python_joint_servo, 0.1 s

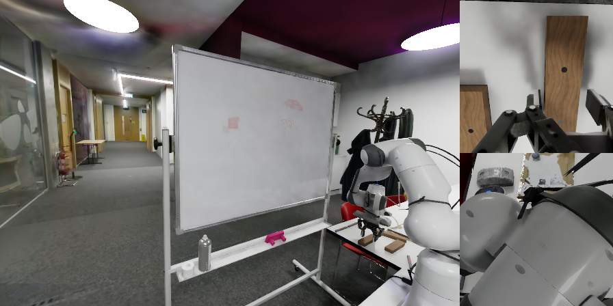R joints -23 38 -25 -119 32 151 18, 437 368 23, 0 1 -100, 1 100 1, 55. Camera -859 -121 665, 49 86 -13, 87 -49 4
arm.servo_j([-0.407, 0.655, -0.432, -2.086, 0.554, 2.629, 0.322])
arm.gripper.move(0.055)

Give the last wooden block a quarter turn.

arm.servo_j([-0.380, 0.595, -0.505, -2.073, 0.508, 2.536, 0.452])
arm.gripper.move(0.066)
